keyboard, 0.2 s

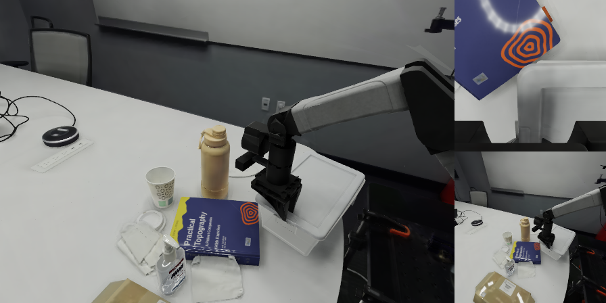R 176 488 439, 3 100 -2, 66 0 75, 31. Camera 619, 3 57 82, 100 -4 0

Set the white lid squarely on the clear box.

> w1 z5
